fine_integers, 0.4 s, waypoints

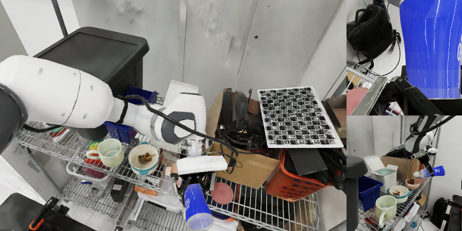R 526 -303 128, -47 -27 -84, -52 86 1, 63. Camera 228 -346 800, 66 27 -70, 40 -92 2
52595,-30261,12833,6968,-24862,1914,6308

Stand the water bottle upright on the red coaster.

54899,-32750,12822,8144,-28515,81,2309
